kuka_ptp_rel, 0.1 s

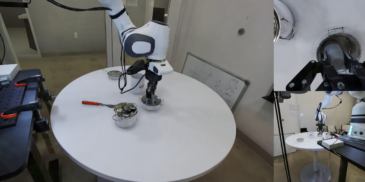R joints -3 56 -6 -93 7 150 31, 659 -89 49, 0 0 -100, 69 73 0, 38. Camera 333 -599 458, 37 77 -52, 91 -41 6

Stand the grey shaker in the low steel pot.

PTP_REL {A1 -0.03, A2 0.01, A3 0.05, A4 0.03, A5 -0.09, A6 -0.01, A7 0.05}
GRIP(0.1)
